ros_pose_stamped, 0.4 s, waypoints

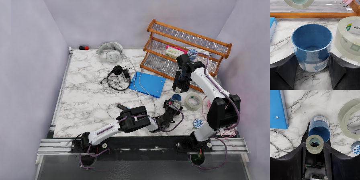R 304 -227 131, 25 -5 -97, -31 -95 -3, 34. L 273 -227 23, 88 -48 2, -48 -88 2, 61. Camera -167 45 956, 49 -1 -87, -1 -100 1
right_pose: {position: {x: 0.3035, y: -0.2266, z: 0.1313}, orientation: {x: 0.979, y: -0.159, z: 0.128, w: 0.005}}
right_gripper: {position: 0.0338}
left_pose: {position: {x: 0.2734, y: -0.2274, z: 0.0232}, orientation: {x: 0.679, y: -0.165, z: 0.692, w: 0.184}}
left_gripper: {position: 0.0606}

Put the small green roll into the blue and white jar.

right_pose: {position: {x: 0.2915, y: -0.2305, z: 0.1113}, orientation: {x: 0.982, y: -0.155, z: 0.107, w: 0.016}}
right_gripper: {position: 0.0000}
left_pose: {position: {x: 0.2740, y: -0.2261, z: 0.0210}, orientation: {x: 0.679, y: -0.167, z: 0.692, w: 0.179}}
left_gripper: {position: 0.0198}
